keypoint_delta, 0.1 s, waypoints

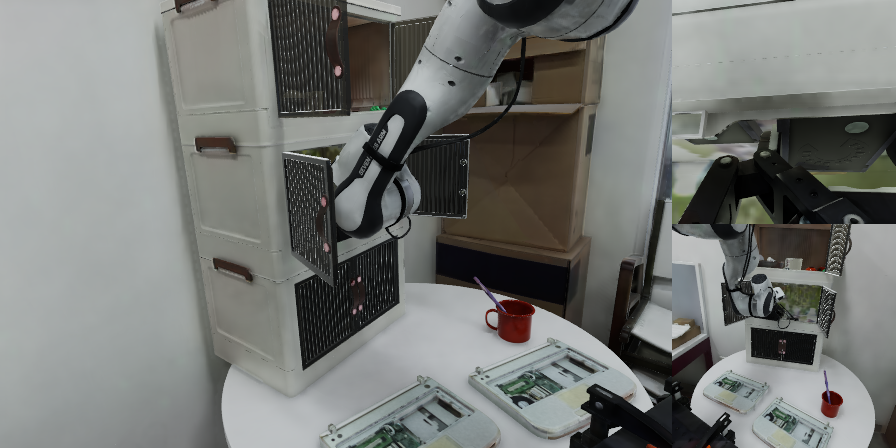R -85 272 916, -47 69 55, -76 0 -65, 74. Camera 580, -2 26 97, 100 6 0

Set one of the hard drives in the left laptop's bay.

R522456493457487482521487532
